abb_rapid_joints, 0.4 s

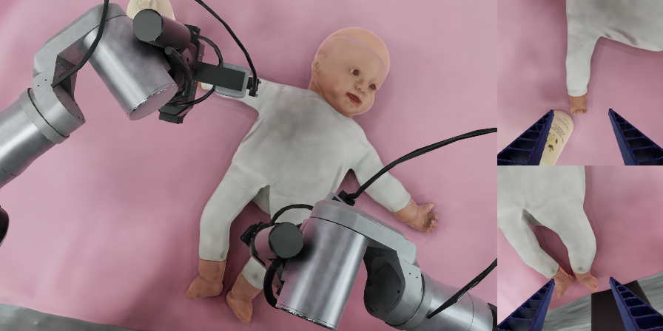R joints -38 -27 49 -128 -45 109 20, 206 -38 119, 4 11 -99, -50 -86 -11, 76. L joints -47 39 -35 -91 49 80 138, 461 140 110, 25 -21 -95, -97 1 -26, 75. Camera 191 2 1034, 16 3 -99, 20 -98 0
T_ROB_R: MoveAbsJ [-37.9,-27.2,49.0,-127.9,-45.2,108.6,19.5], vmax, fine, tool0;
T_ROB_R: g_MoveTo 76.2;
T_ROB_L: MoveAbsJ [-46.7,38.9,-35.0,-90.9,48.7,79.9,137.9], vmax, fine, tool0;
T_ROB_L: g_MoveTo 74.7;

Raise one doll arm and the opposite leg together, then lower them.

T_ROB_R: MoveAbsJ [-41.7,-28.1,55.9,-127.0,-45.3,105.0,25.0], vmax, fine, tool0;
T_ROB_L: MoveAbsJ [-49.4,38.2,-38.0,-87.6,49.2,78.3,138.3], vmax, fine, tool0;
T_ROB_L: g_MoveTo 73.9;
